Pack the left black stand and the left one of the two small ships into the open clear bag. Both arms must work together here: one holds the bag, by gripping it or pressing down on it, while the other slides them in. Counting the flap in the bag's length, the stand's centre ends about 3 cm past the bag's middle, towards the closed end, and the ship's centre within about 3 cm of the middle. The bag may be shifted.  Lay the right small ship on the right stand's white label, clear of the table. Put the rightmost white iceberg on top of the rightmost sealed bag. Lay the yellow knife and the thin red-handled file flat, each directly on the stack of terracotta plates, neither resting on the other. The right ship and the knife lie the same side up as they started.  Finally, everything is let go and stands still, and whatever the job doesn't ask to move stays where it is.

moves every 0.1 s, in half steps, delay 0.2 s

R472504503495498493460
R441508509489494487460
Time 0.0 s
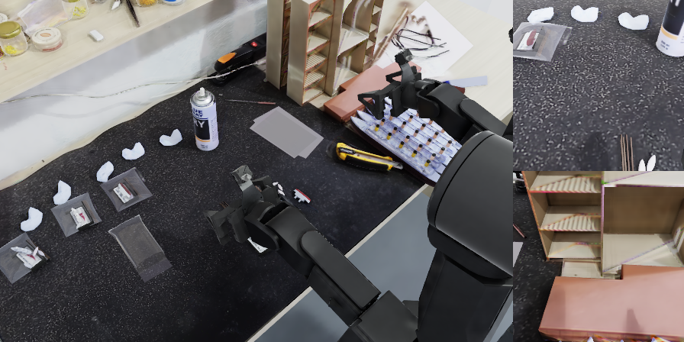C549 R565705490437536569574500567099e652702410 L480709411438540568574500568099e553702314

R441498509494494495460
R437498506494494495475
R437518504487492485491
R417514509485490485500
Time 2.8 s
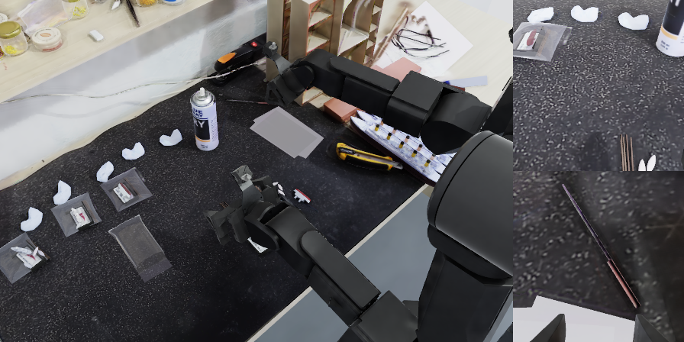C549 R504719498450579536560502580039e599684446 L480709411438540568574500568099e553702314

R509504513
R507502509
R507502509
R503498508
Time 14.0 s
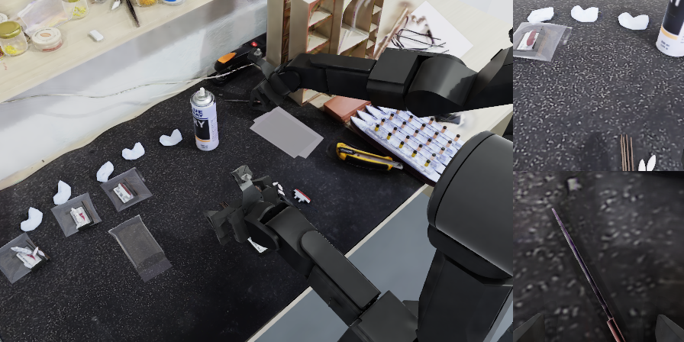C549 R497728506446577534553500585063e590669458 L480709411438540568574500568099e553702314

R511524491
R511524491
R511524491
R509520491
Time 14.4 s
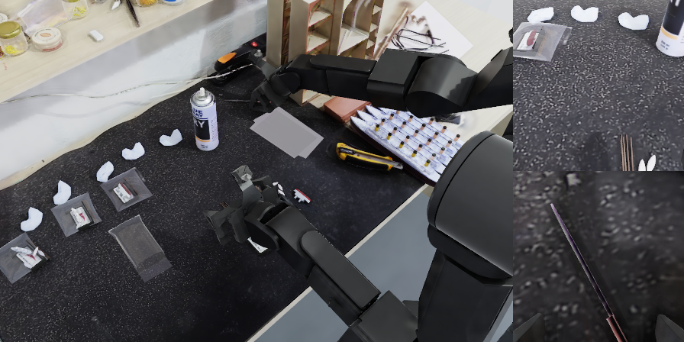C549 R497729506447578533554500584063e590670457 L480709411438540568574500568099e553702314

R505514492
R505510494
R505510494
R501502494
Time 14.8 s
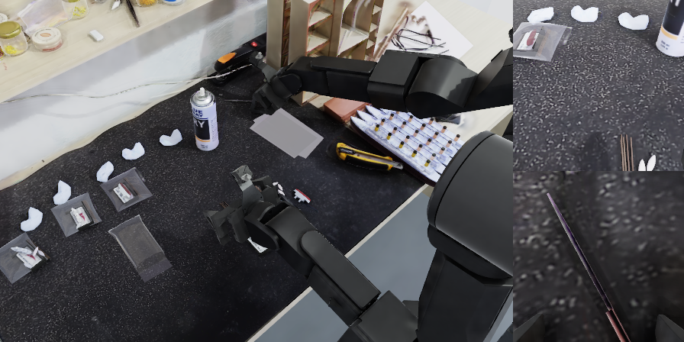C549 R498730506447578533554500584063e591670457 L480709411438540568574500568099e553702314

R500496496
R497496494500498500495
R493498493502498502495
R493498491502496502494
R491500487502494502494
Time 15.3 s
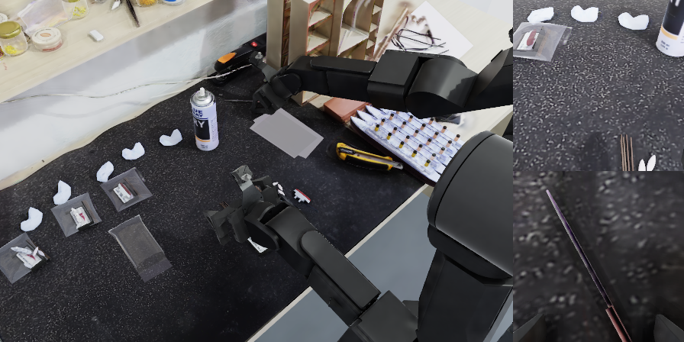C549 R498730506448579533554500584058e591670457 L480709411438540568574500568099e553702314

R489498487502494502494
R489500487502494502494
R489500487502494502494
R491500489502494502494
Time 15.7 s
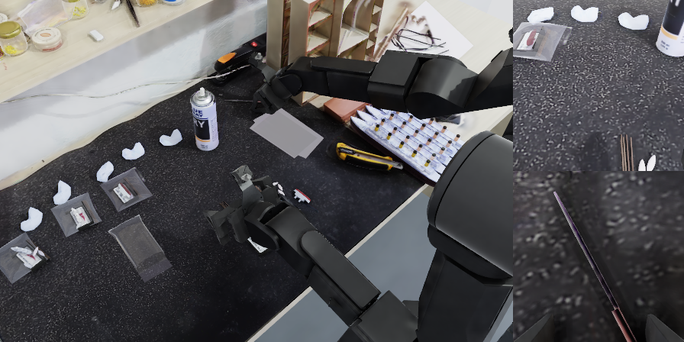C549 R498730505447578532552501585051e591670457 L480709411438540568574500568099e553702314

R491498489502492502494
R493500489502492500494
R495502491504494500494
R497502494504494500494
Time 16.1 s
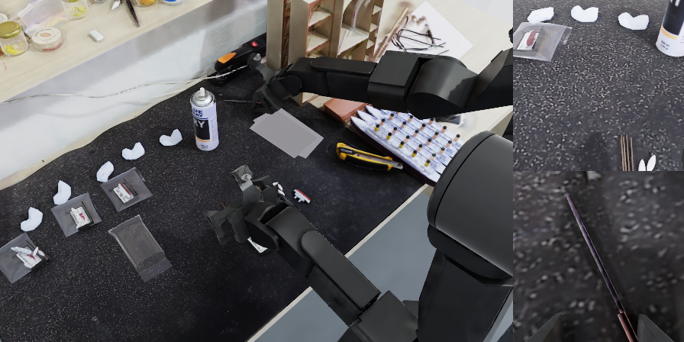C549 R496730503444577530549502587040e591670457 L480709411438540568574500568099e553702314

R501508492502494500494
R505512492502496498494
R507514493500498498494
R507512493500498498494
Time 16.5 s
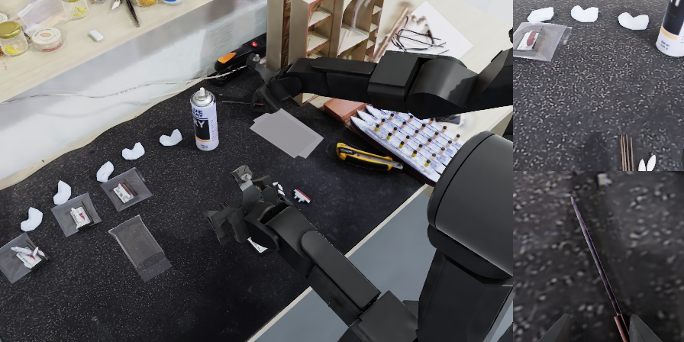C549 R495729503442576530547501588031e591670457 L480709411438540568574500568099e553702314

R505512492500498498494
R503512490500498498494e504500504
R503512488500498498494
R503512488500494496494
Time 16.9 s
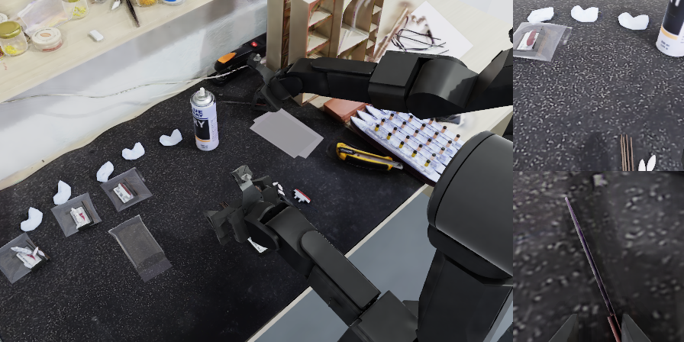C549 R496729504442575531548501588022e591670458 L480709411438540568574500568099e553702314

R501510486498496496494
R501512486498496496494
R499510486500496498494
R499510486500496498495
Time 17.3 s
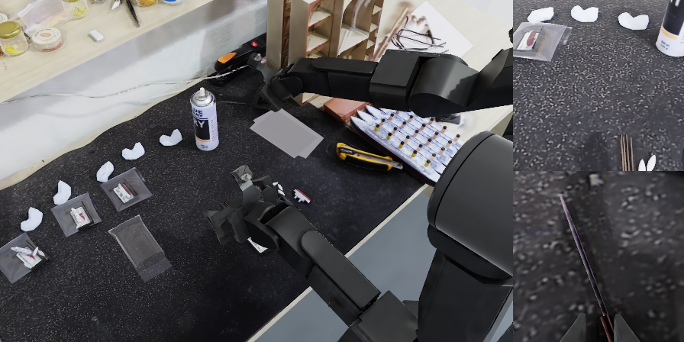C549 R496729504442575531548500588013e591669458 L480709411438540568574500568099e553702314

R499512484498496498495
R498512482498496498495
R498512482498496498495
R498512482
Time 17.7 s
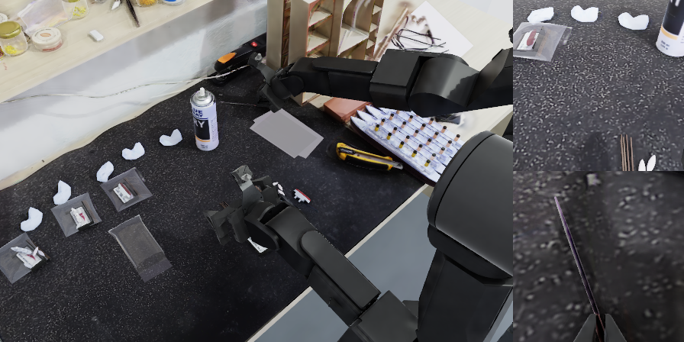C549 R496729505442575531547500588003e592669459 L480709411438540568574500568099e553702314

R498512482
R498512482
R498512482498498498507
R498512482
R498512482
R497512484
R498512482
R498512482
R498512482
R498512482
R499506488
R499502494
R500498500
R501496506498498498507
R501496508500500498522
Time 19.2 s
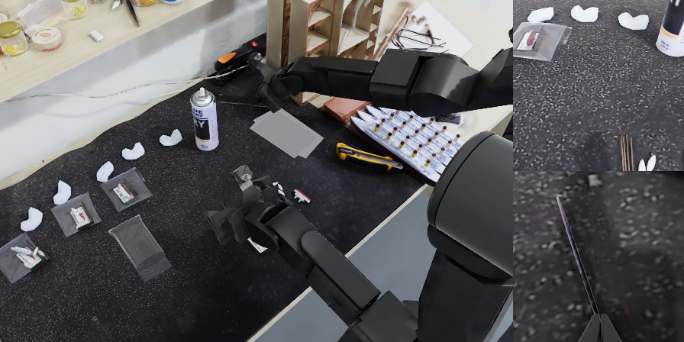C549 R496729504442576530547500588000e591669459 L480709411438540568574500568099e553702314

R503496510500500500522
R507498511500502498514
R503494512
R499490512
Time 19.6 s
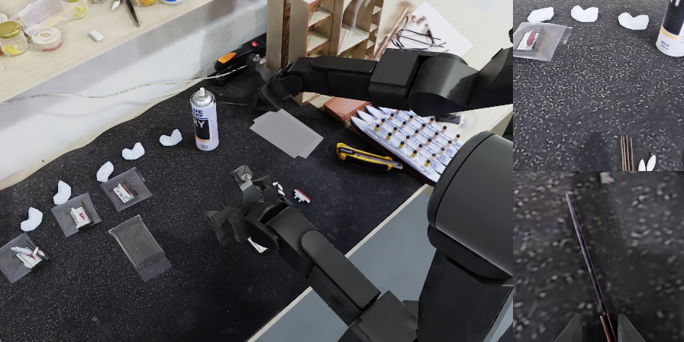C549 R496730503442577528545501589021e591669459 L480709411438540568574500568099e553702314

R501494512
R499494508
R499496506500500496500
R500500502497500494500
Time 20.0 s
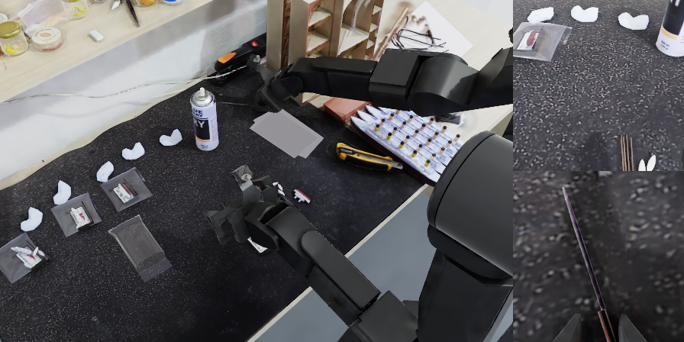C549 R496730503443577529546501589021e591669459 L480709411438540568574500568099e553702314

R500502500
R502506500
R502510496
R503512494
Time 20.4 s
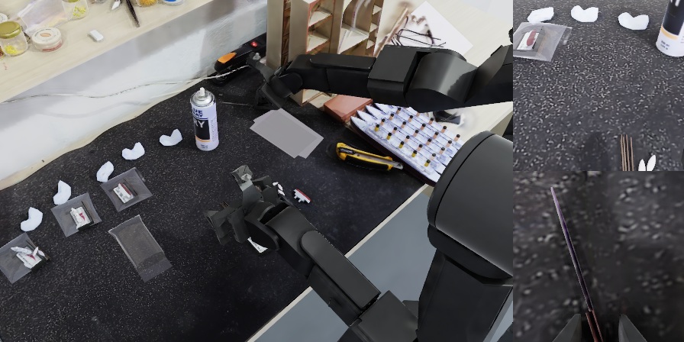C549 R497730505445579528546500589021e590667460 L480709411438540568574500568099e553702314

R503512494
R503510494
R503510494
R503510494
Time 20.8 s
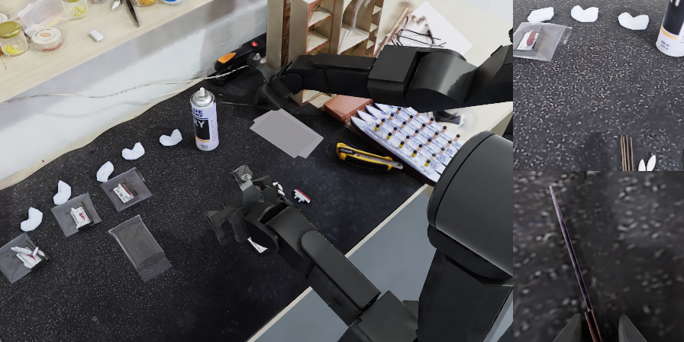C549 R497730505445578528546500589021e590667460 L480709411438540568574500568099e553702314

R503510494
R503510494
R500508496
R500508496
R502506496
R503506494
R502506496
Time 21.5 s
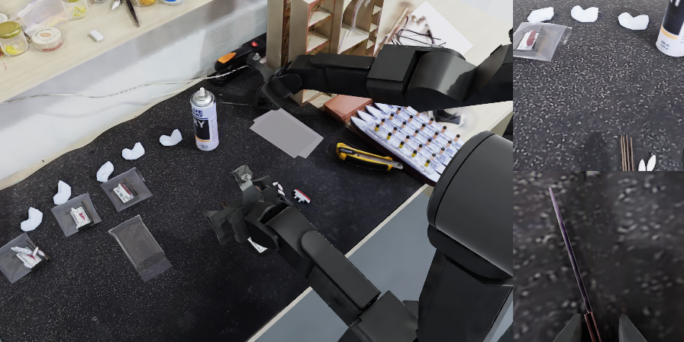C549 R497730505445578529546500589021e590667460 L480709411438540568574500568099e553702314

R501508494
R501510492
R501510490500500498495
R501510490500500498495
R501510490498498498494
R505510492498498498494
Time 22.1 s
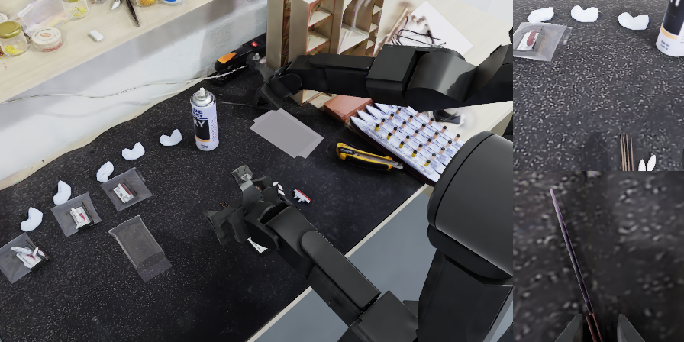C549 R496730504445578529547500588016e589667459 L480709411438540568574500568099e553702314

R504510496500500498494
R504510496500500498495
R506506497500500500495
R508506497500500498495
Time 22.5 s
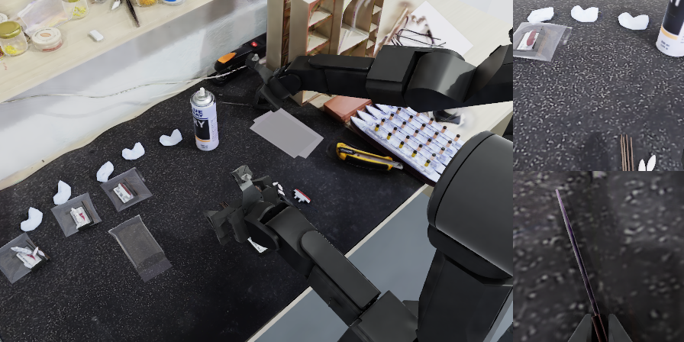C549 R496730504445578529546500589007e589667459 L480709411438540568574500568099e553702314

R506506497500500498495
R506506499
R506506499
R508506499
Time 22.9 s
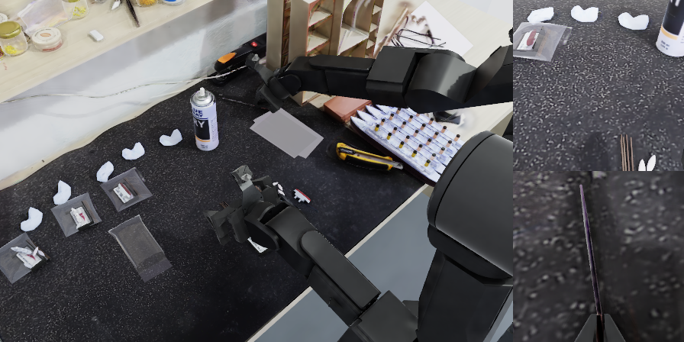C549 R496730504445578529547500588004e589667459 L480709411438540568574500568099e553702314

R506506499498498498507
R506506499
R506506501
R506506501
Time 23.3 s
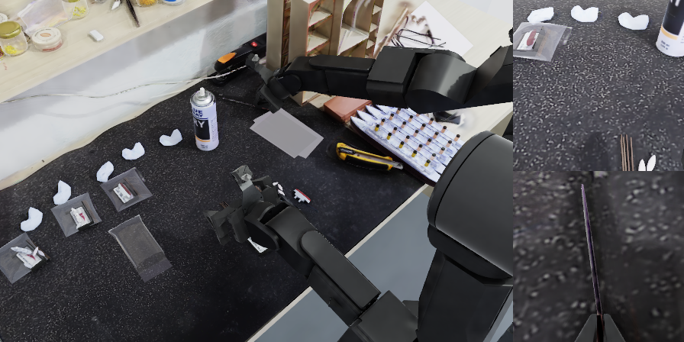C549 R496730504445578529546500589004e590667459 L480709411438540568574500568099e553702314

R506506501
R506506501
R506506501
R506506501
R497488506
R489470511
R485452513
R485438515
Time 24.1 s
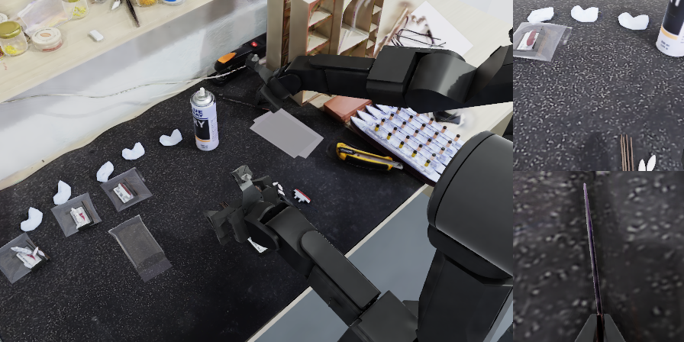C549 R496730503446580527546500589004e590668459 L480709411438540568574500568099e553702314

R504416500505498509500
R525400486505496512500
R548420476505490512500
R550432476507486513500
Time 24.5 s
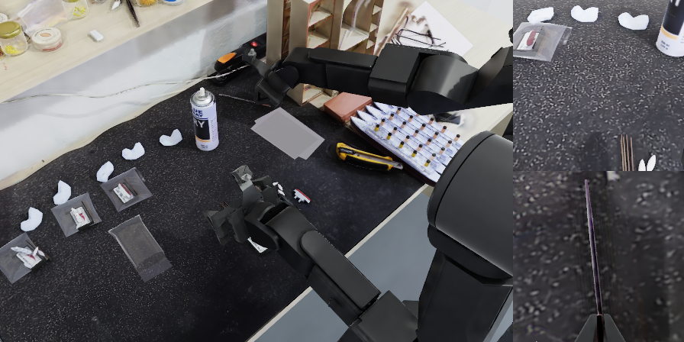C549 R499723499449583524544500590004e595671459 L480709411438540568574500568099e553702314

R541430474507486515500
R515438485507492515500
R525446490505488511500
R545450488503482508500
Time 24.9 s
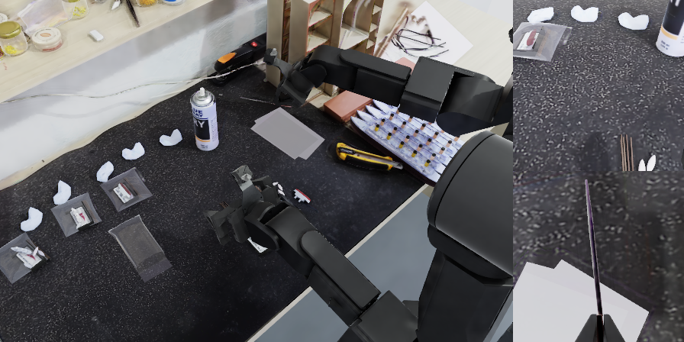C549 R509719493446581521537501593004e609680457 L480709411438540568574500568099e553702314

R567452494505484509500
R546462506505492507500
R537460511505486509500
R547458514503478508500
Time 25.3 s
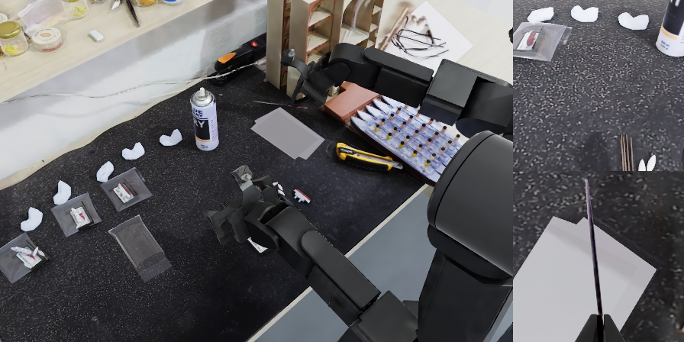C549 R521717488444581515527501596004e622683458 L480709411438540568574500568099e553702314

R566458528507480507500
R580474545506482505500
R570476543503478506500
R562474544506478505500
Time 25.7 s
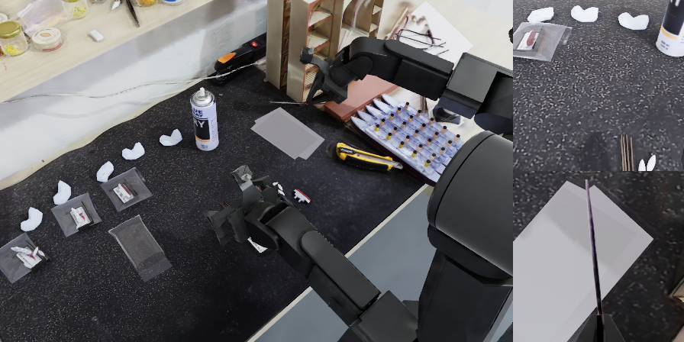C549 R532714488440580503508502600004e633681462 L480709411438540568574500568099e553702314

R566480552506480503500
R567484554504482502500
R565482556504482502500
R559480554504482502500
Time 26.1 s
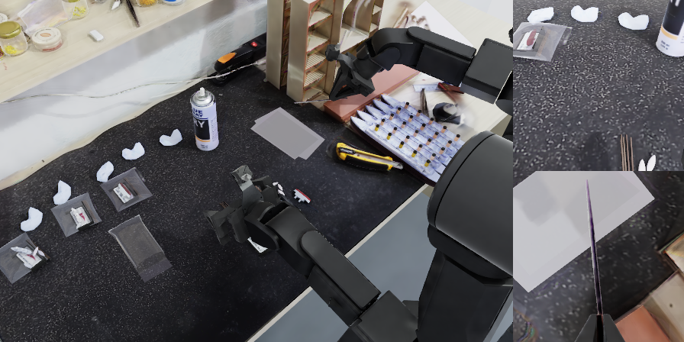C549 R545714493439579492489502599004e644675467 L480709411438540568574500568099e553702314

R552482547504484500500
R544484542502488502500
R535482537502490502500
R525482532504494500500
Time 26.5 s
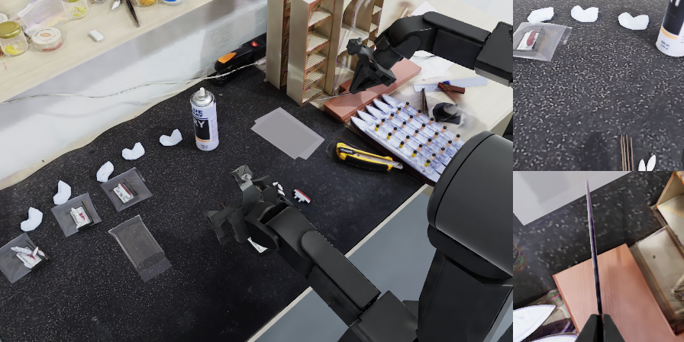C549 R555714498440579484477502597004e650669472 L480709411438540568574500568099e553702314

R513486529504496502500
R508492523504496502500
R508496523504498502500
R506492521
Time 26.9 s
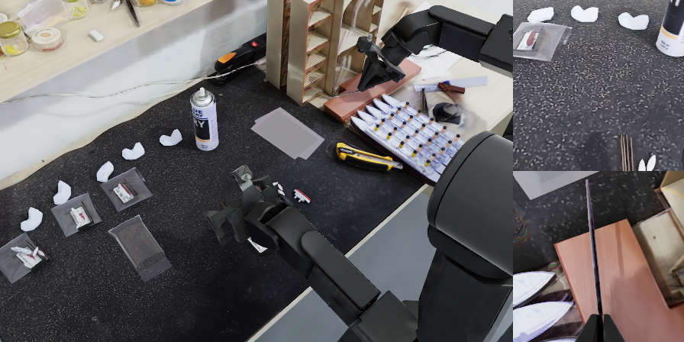C549 R560716500441578480471503596004e652666474 L480709411438540568574500568099e553702314

R506490523504498502500
R508492523
R508490525504498500500
R504486522
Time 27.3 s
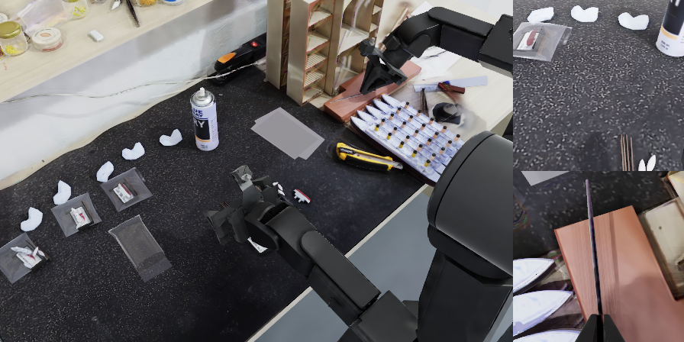C549 R562718501441578478468503595004e651666474 L480709411438540568574500568099e553702314

R498480522506502503500
R496478520506502503500
R499478516
R497478516506500505500
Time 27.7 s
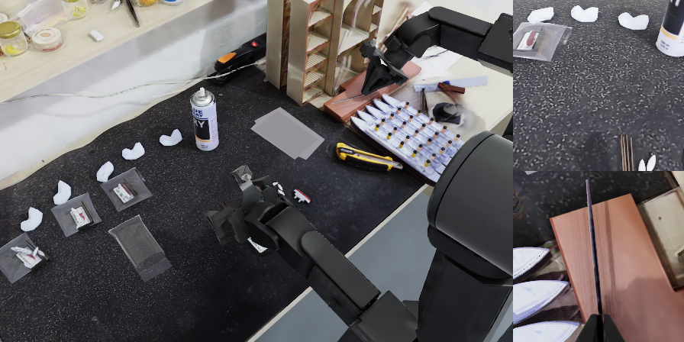C549 R563719501442578478468503595003e651665474 L480709411438540568574500568099e553702314

R497478514506500505500
R497480512
R493482505
R492486503
